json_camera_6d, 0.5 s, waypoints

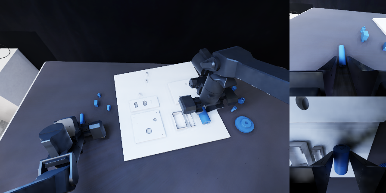R 218 57 554, 6 60 80, 98 -18 7, 32. L -245 104 563, -18 -40 90, 97 -22 9, 22. Camera 538, -4 -53 -85
{"right": {"position": [0.218, 0.057, 0.554], "rotation": [-0.187, -0.777, 0.602, 0.981, -0.185, 0.066], "gripper": 0.032}, "left": {"position": [-0.245, 0.104, 0.563], "rotation": [-0.161, -0.887, -0.432, 0.970, -0.222, 0.095], "gripper": 0.022}}

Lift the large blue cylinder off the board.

{"right": {"position": [0.217, 0.051, 0.546], "rotation": [-0.187, -0.779, 0.599, 0.981, -0.184, 0.066], "gripper": 0.022}, "left": {"position": [-0.245, 0.097, 0.552], "rotation": [-0.160, -0.885, -0.437, 0.971, -0.222, 0.094], "gripper": 0.054}}
